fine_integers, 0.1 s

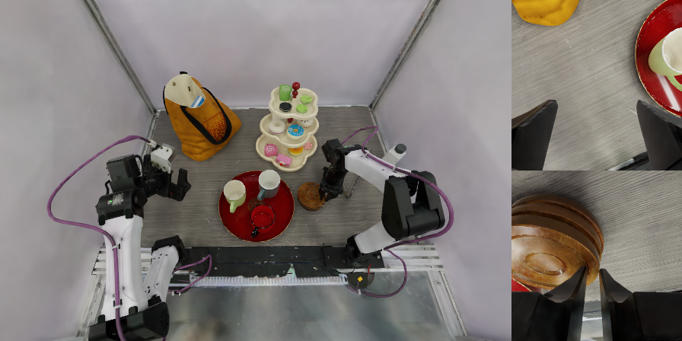R 219 -235 53, 1 0 -100, -37 -93 0, 13. L 216 288 221, 72 -32 -61, -42 -91 -1, 86. Camera -116 16 854, 50 2 -87, -1 -100 -2
21910,-23480,5310,-30849,5915,-167,1274,21631,28797,22054,26067,-5843,12847,8564

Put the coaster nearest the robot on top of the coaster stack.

21549,-23702,4747,-30888,5799,-11,0,21625,28798,22037,26072,-5842,12814,8640
